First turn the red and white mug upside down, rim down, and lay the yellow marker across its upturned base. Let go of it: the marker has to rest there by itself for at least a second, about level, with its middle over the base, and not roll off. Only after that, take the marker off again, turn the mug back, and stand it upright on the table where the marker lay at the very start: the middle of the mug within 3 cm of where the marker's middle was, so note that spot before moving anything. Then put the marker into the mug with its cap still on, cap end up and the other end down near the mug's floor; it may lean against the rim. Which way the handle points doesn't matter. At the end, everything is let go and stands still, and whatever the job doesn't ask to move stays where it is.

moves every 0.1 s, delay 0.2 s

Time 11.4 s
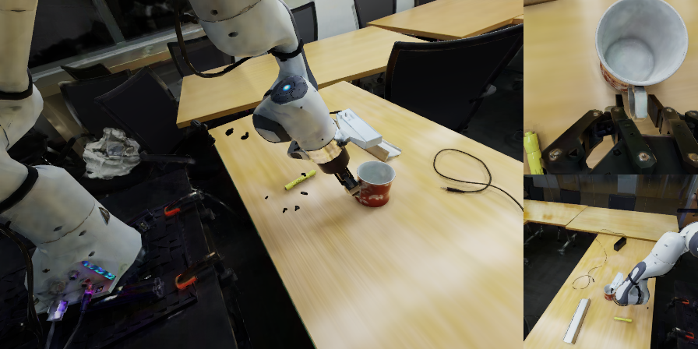C541 R541624365542590509522500402032e466482335

R498498500500500500480
R498498500501500500488
R498498500501500500488
R498491498501498500488e494489498
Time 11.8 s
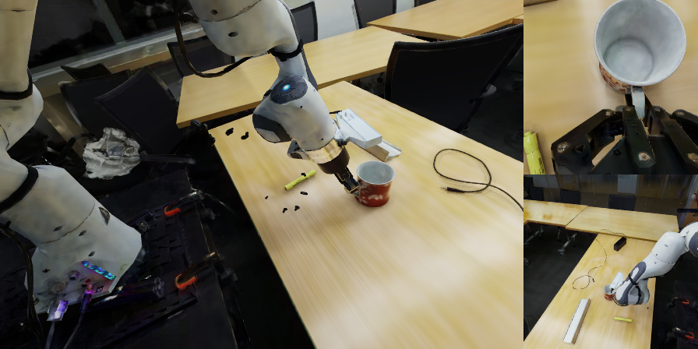C541 R541624365542590509522500402013e466481335

R499484497501495500490e490482496
R499480492501488500490
R500477487501482501490
R500477483500479504490
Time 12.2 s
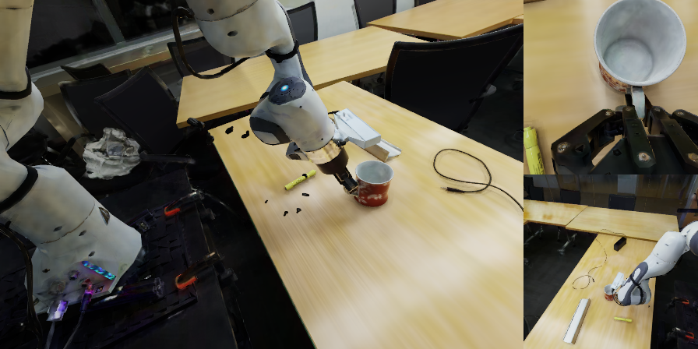C541 R540623364542590510526499403013e465480333

R500478481498476507490
R502478484495476511490
R503476489492477513490
R506475495490478513490
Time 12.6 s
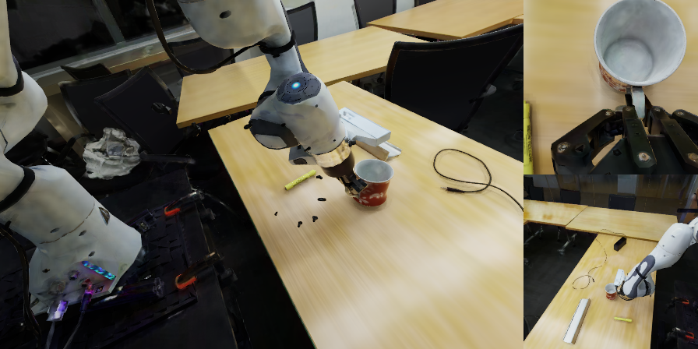C541 R539620359535592518544500410013e462474329

R509475502489479513490
R512479503488480513490
R514483499487480513490
R517486497486481512490
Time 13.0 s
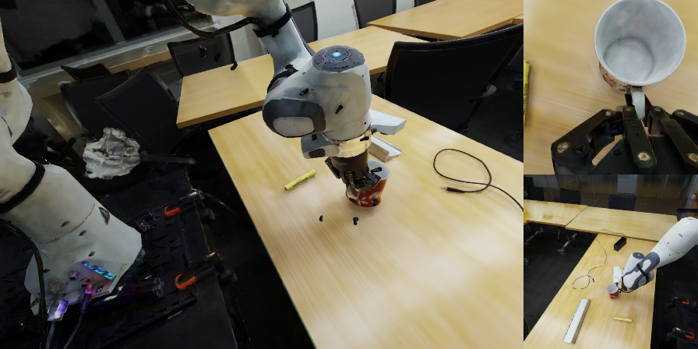C541 R538614355516598514564501423013e454467338

R519487496485481512490
R520490498484481511490
R522492500484480510490
R523494502483480509490
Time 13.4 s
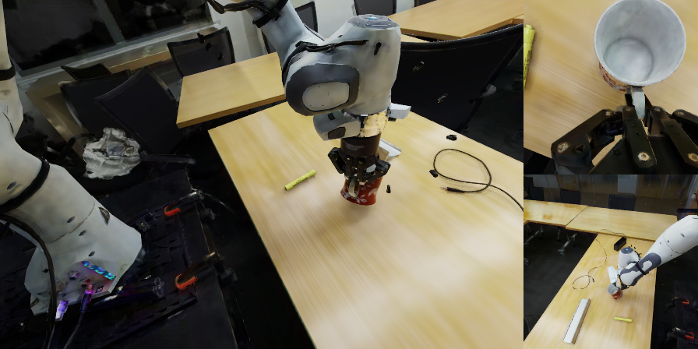C541 R538610353500600503578501437013e451466344

R523495504482480509490
R523495505481479508490
R522495506480479507490
R522495507480479506490
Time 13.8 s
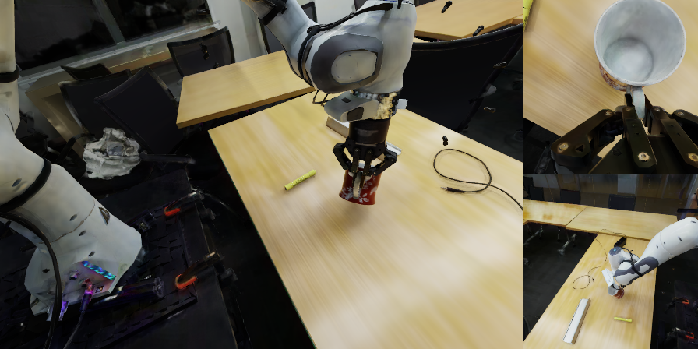C541 R540607352491599486588502453013e452470349

R520495507480478505490
R520495508479478504490
R518495508479478504490
R517495510479477504490
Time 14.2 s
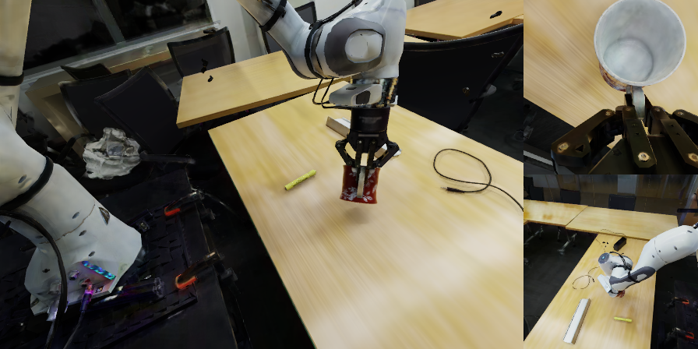C541 R541605353489593466596501471013e453475355

R516494511479477503490
R515494511478477502490
R513494511478477501490
R511495512478476500490
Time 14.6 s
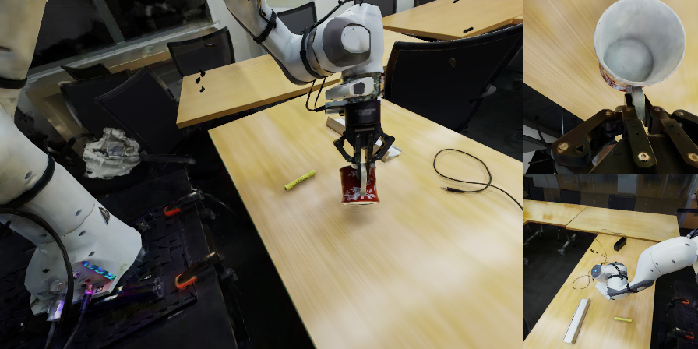C541 R543604354495585447599499490013e451479363

R510496512478477500490
R507497512477477498490
R505498511477478497490e475523536
R502499511477478495490
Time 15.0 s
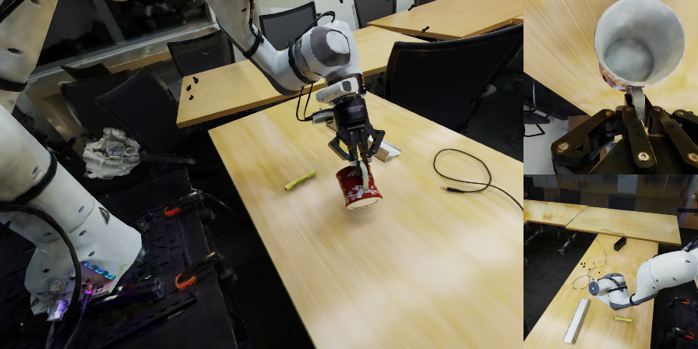C541 R543604357508573432599499511013e447484371

R501500511478478494490
R500502511481477493490
R500503510483476492490
R502504508488479494490
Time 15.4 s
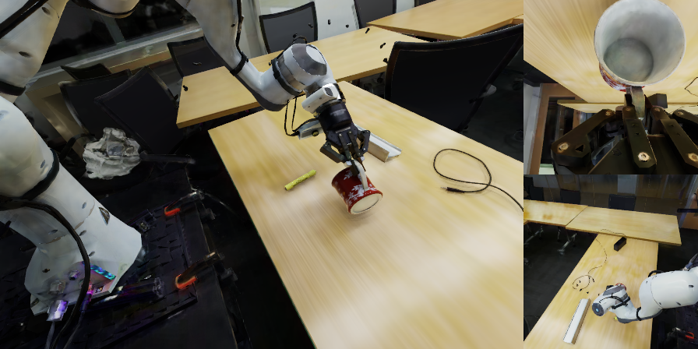C541 R541604359525556421595501531013e440488379

R503504506492483495490
R505502505495487497490
R508502505497491498490
R509502505497494498490
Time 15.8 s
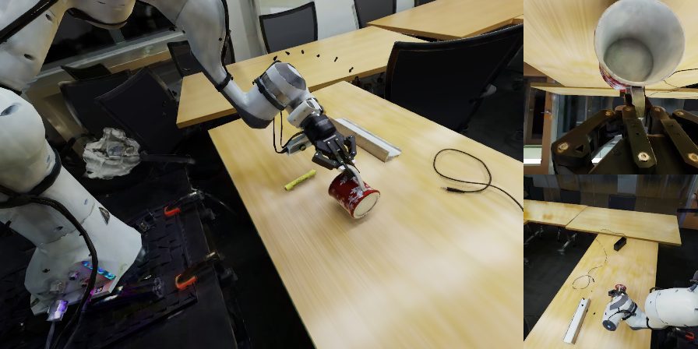C541 R539607360542546422588500547013e433491385

R509503507498495498490
R510502508498496498490
R510501508498496498490
R510498508498496499490
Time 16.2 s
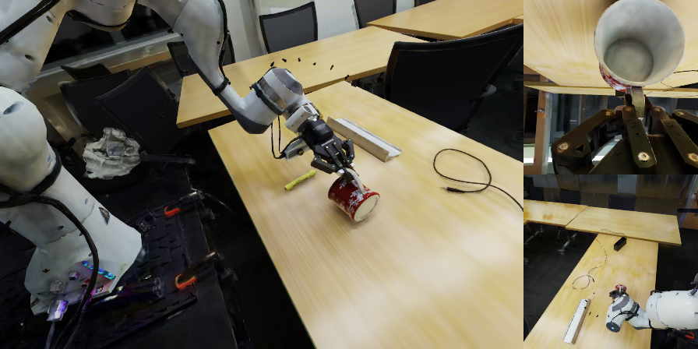C541 R539609359544545423587500550013e432492386

R510497509498496499490
R510497509498496499490
R510496509498496499490
R509497508498497499490
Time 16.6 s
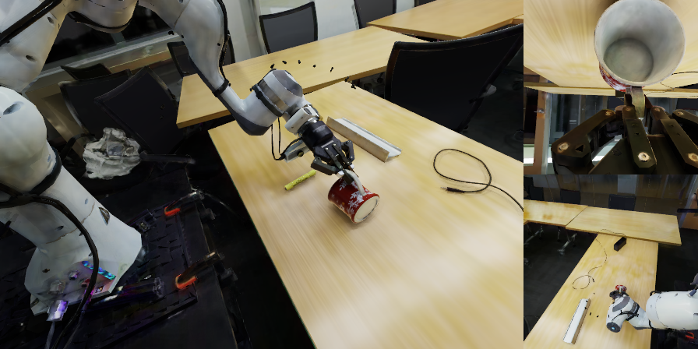C541 R539610359545545423586500550013e432493386

R508498507498497499490
R506499505
R504500502
hold
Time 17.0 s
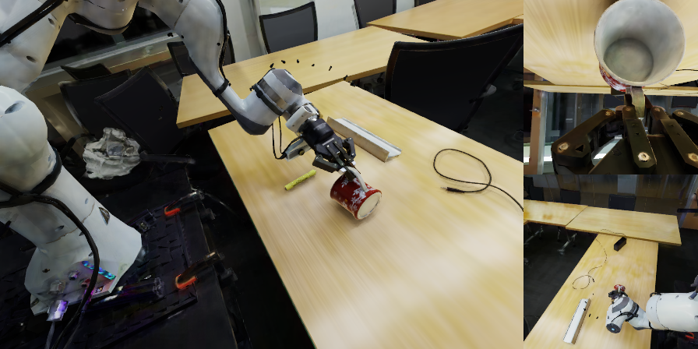C541 R540609361547544424585500553013e431493387

hold
hold
hold
hold
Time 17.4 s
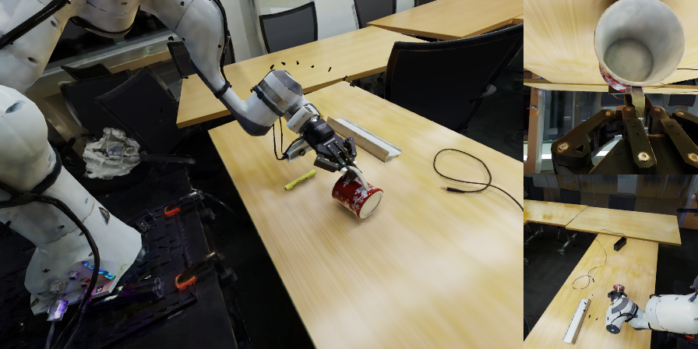C541 R541609361548543424585500553013e431495388

R498500500500501501528
R498500500500501500528
R498499500504501503526
R497500500508501505517
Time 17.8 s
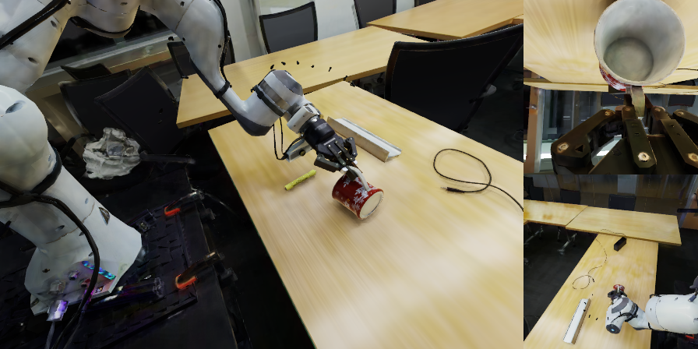C541 R542609361548543424584500554019e431494387

R495501501514501509508
R493502500520501513500
R490502497524502516500
R487503497527503518500
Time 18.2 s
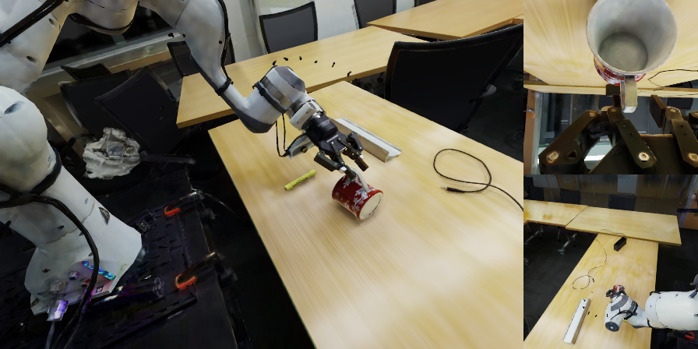C541 R544608362548547426584500555041e433492385

R485504499528503518500
R484504501528502518500
R484504502528502518500
R484504502528502518500
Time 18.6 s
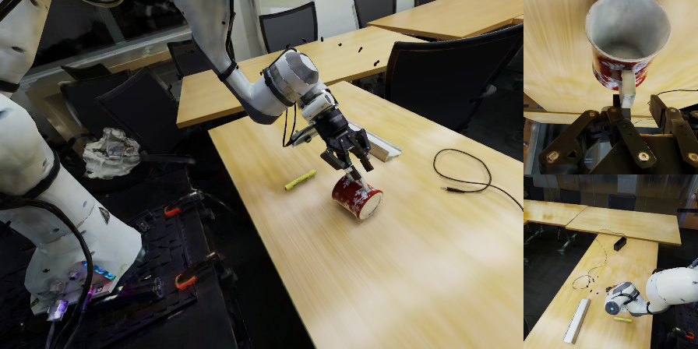C541 R546608360540568438584501554041e439482376

R485504502528502517500
R487503502527501517500
R488502502527501516500
R489502503527501516500
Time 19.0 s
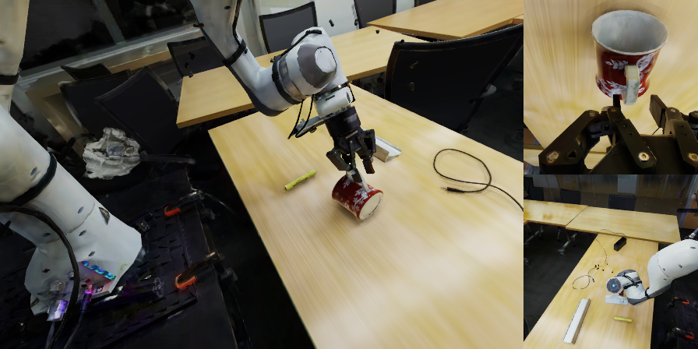C541 R545609358526586456584502554041e446473361

R490502503527501515500
R491502503526501515500
R493501504526501514500
R494501505525502515500
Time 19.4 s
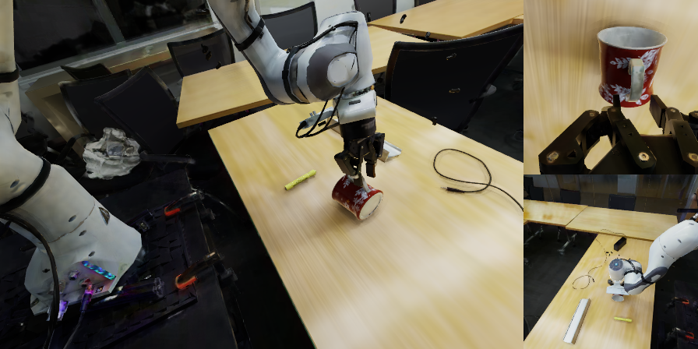C541 R545609356511597478584502554041e453469346

R495501505525502515500
R496501507525502516500
R497503508525502516500
R498506510525502516500
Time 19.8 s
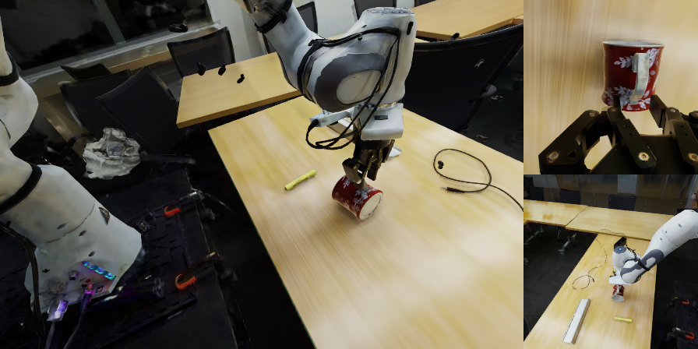C541 R544609355498600502584501554041e458469331

R500508511525502516500
R500509513525502516500
R501510514524502515500
R502510515523502514500
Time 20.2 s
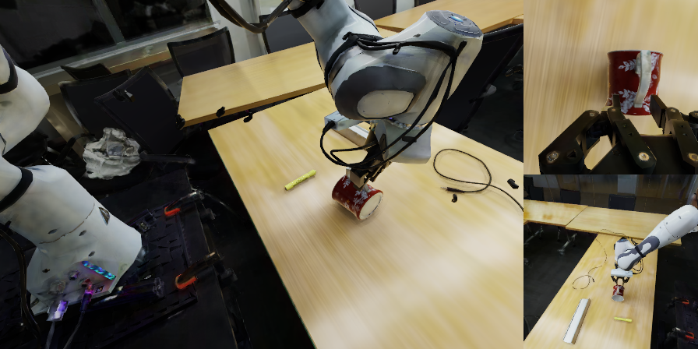C541 R543609354483596524584501555041e461472320

R503509515517502510500
R503507514511503507500
R503505514506503505500
R501502515504503504500
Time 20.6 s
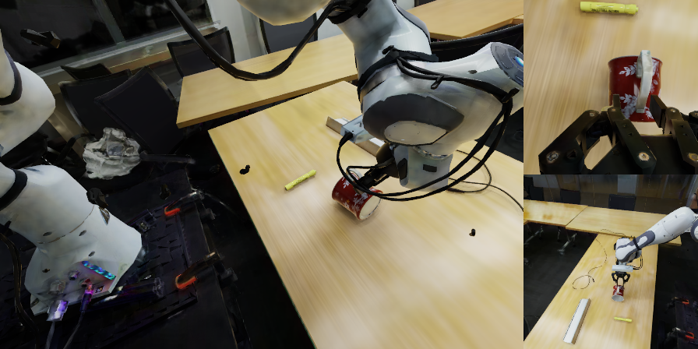C541 R543611354473588540583500555041e466479312

R500500514504503503500
R499500511503503503500
R499501508502503502500
R499502504501502502500
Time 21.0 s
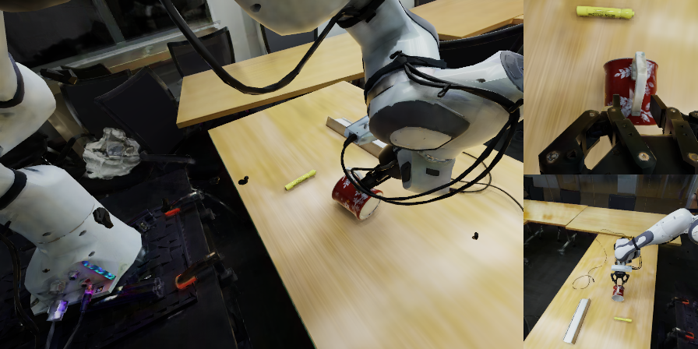C541 R544611355472586542583500555041e467481311

R499502502
hold
hold
hold
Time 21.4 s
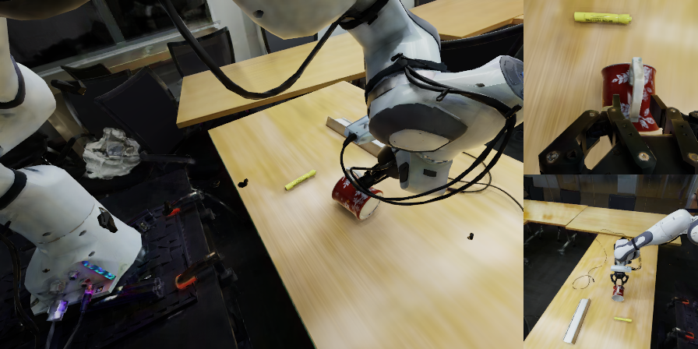C541 R543612357471585545584500554040e468482311

hold
hold
hold
hold
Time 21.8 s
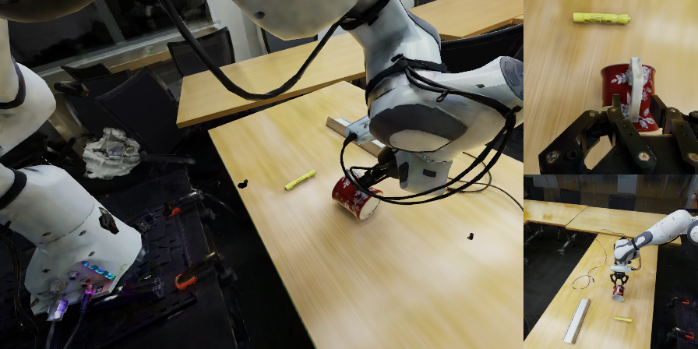C541 R543612358471585545585501553040e468483311

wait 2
R499499499500500500460
R499499499500500500460
R499499499500500500464
R499499499500500500474
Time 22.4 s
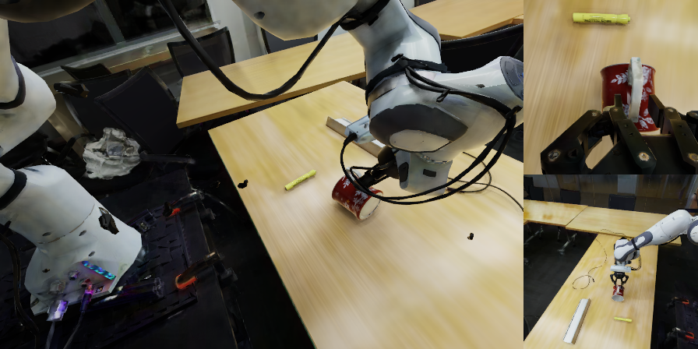C541 R543612357471585545585501553032e468483311

R499499500500500500484
R499499500500500500488
R499490500499500499488
R498480500498500499488
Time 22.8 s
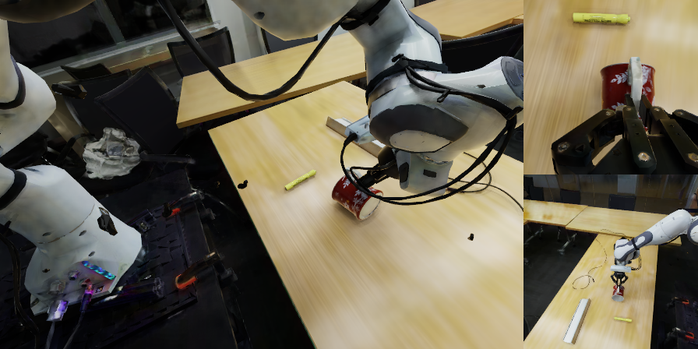C541 R543612357471585545585501553012e468482311

R495477503492500495490
R492475505485500491490
R489478507479499487490
R486482508476499485490
R484487507474499483490
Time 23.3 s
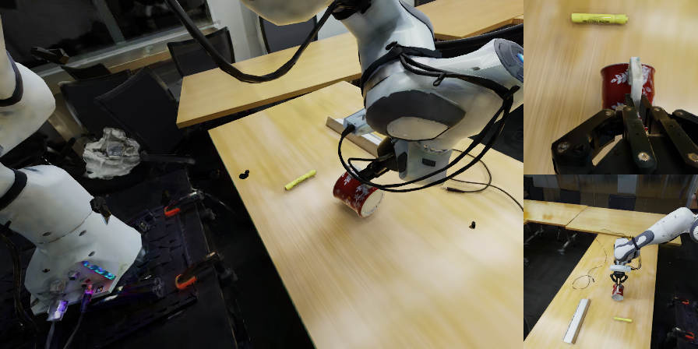C541 R544609358473587542585501553012e466480312

R485490504474500483490
R486492501474500482490
R488493501475500482490
R489494501476500482490
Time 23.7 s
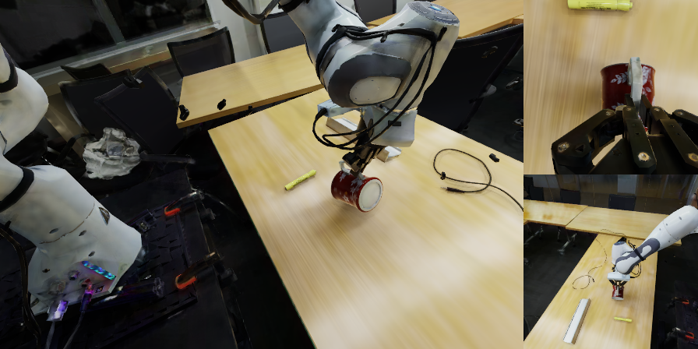C541 R541607363486598517585502553012e459470325

R491494503477500482490
R492494504477499482490
R493495505478499482490
R494497506478498483490
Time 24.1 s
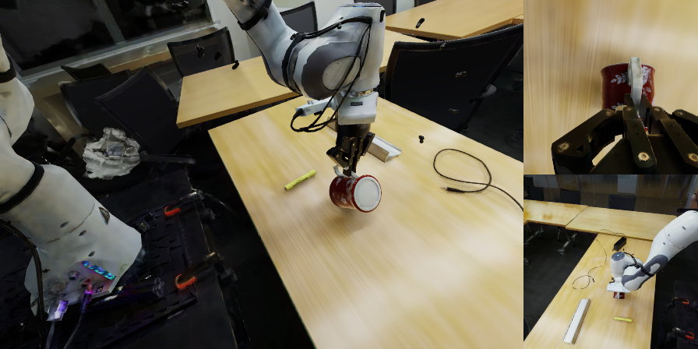C541 R537608364499600495585503552012e454466337

R496498507479498483490
R499501507479498483490
R500504506478498483490
R501506505477498483490
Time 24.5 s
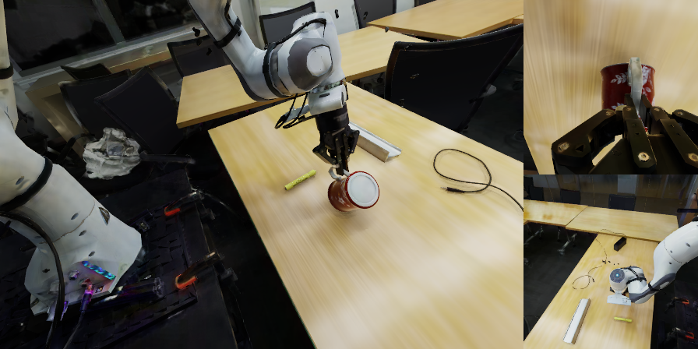C541 R533609366516594469586503551012e446466352

R503507505476498483490
R506508506475497483490
R510509508475497483490
R512511508475497483490
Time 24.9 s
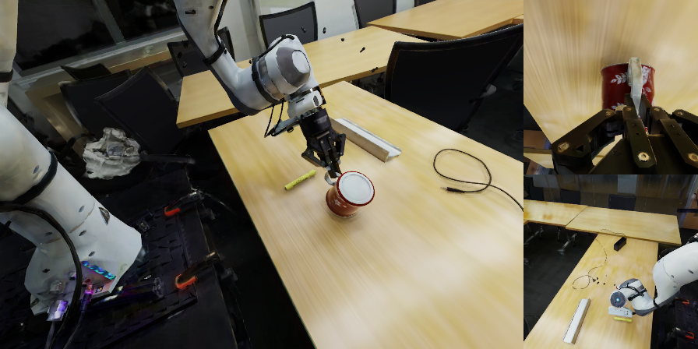C541 R529612367528582450586502550012e440472367

R513512508476496484490
R515508507482496487490
R516507506487496490490
R517504505491496493490
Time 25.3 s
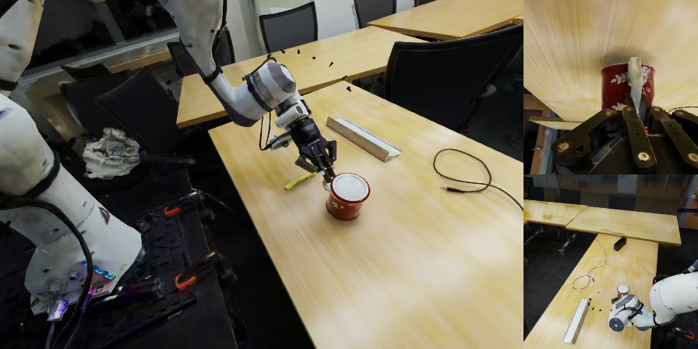C541 R527617368537565433587502549012e435483379

R516501503493496495490
R515500504494496496490
R512498504495497496490
R511499505496497497490
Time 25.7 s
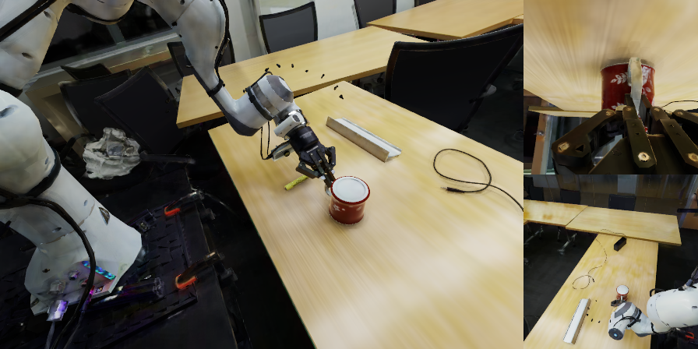C541 R529622368540557429587501550012e434491384

R510500506496497497490
R509502506497496498490
R508501506497496498490
R507500506498496499490
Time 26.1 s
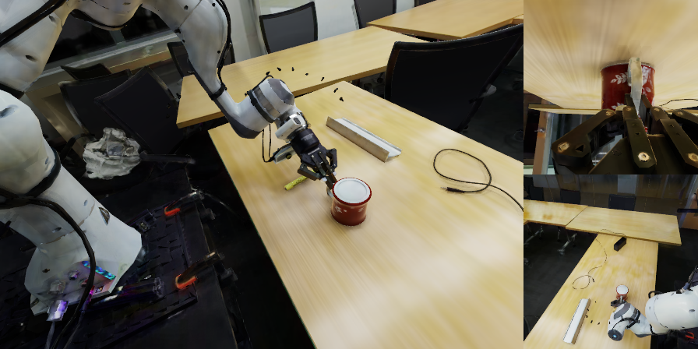C541 R529623367541555428587500549012e435493385

R507500506498496499490
R507500506498496499490
R507500506498496499490
R507500506498496499490
R507499506499497499490
R505499505
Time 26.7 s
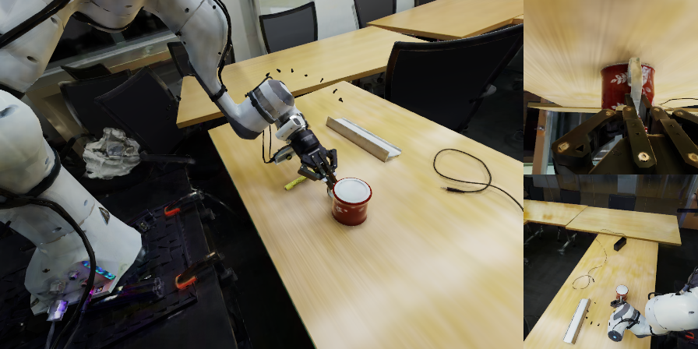C541 R530623367542554427587500550012e434494386

R504498503
R503498501
R501498500
R500498499
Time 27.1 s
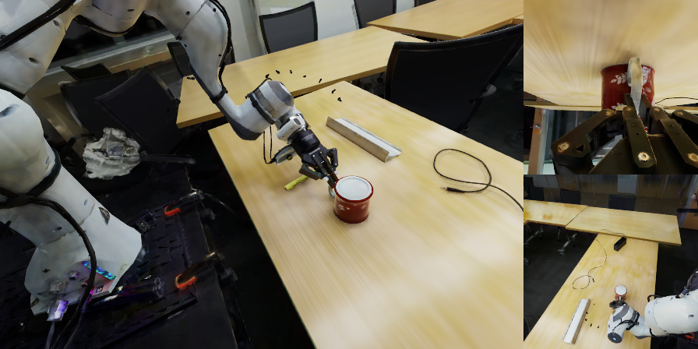C541 R531623369544553428585500552012e434496387

hold
hold
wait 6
R499498499500500501533
R499497499500500501533
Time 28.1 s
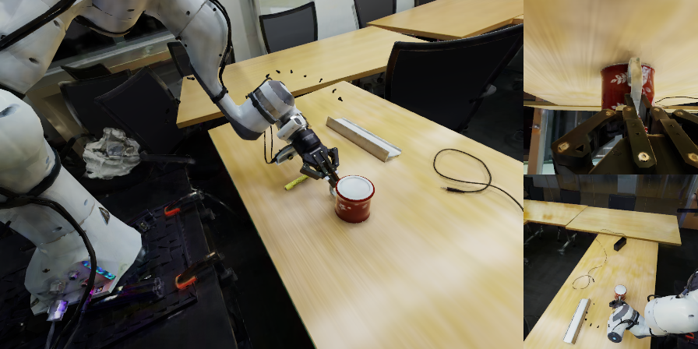C541 R532623369544553428585500552012e434496387

R493493507500500501531
R486491515500500501522
R481490520501495505513
R478491521501491509500
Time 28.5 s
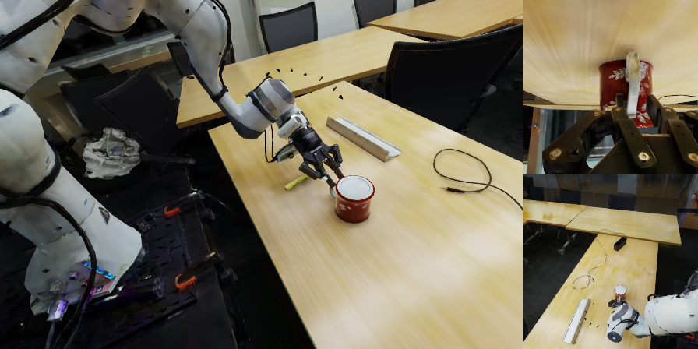C541 R532622370545553428585499553037e433495386

R479494516502486514500
R481498512504483517500
R483500508505481519500
R483501506506480520500
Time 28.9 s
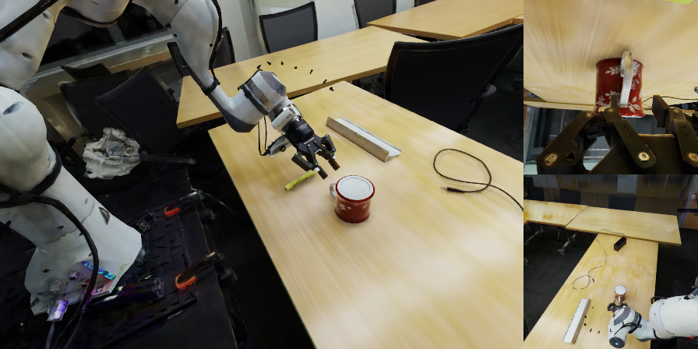C541 R529618376549555433579505562046e430490386

R484501506506480520500
R484501506506480520500
R485501507506480520500
R485501508506479520500
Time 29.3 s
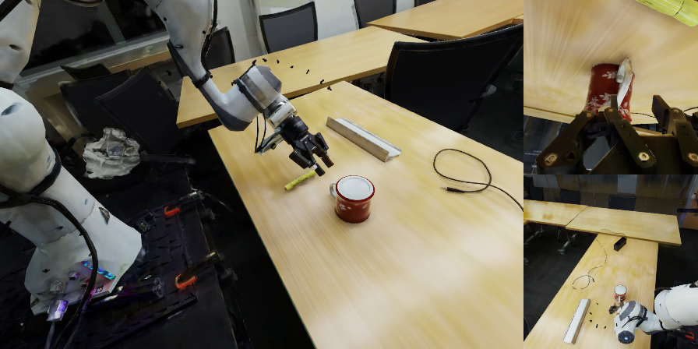C541 R527618379552565444565513575046e430482382

R485501509506479520500
R485500509506479520500
R485500509505480519500
R486499510505479519500
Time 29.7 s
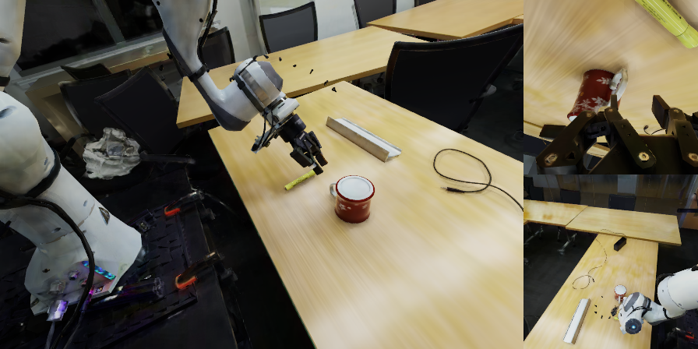C541 R524618381549577460541521589046e433474375

R487499510505479518500
R487499510506479518500
R488499510506479518500
R488499509506480519500
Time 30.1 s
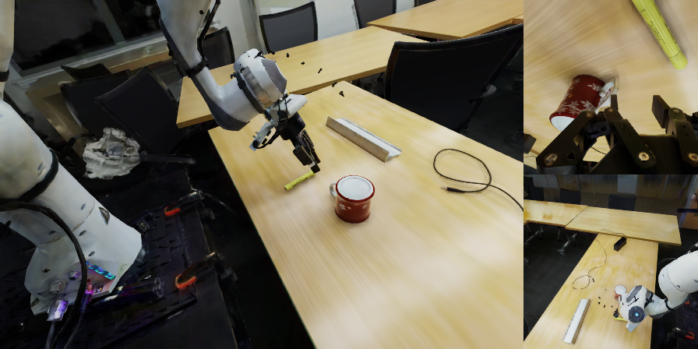C541 R520618384542587473516523596046e437469367

R488499510506480519500
R489499510506480518500
R489499510506480518500
R489499510506480518500
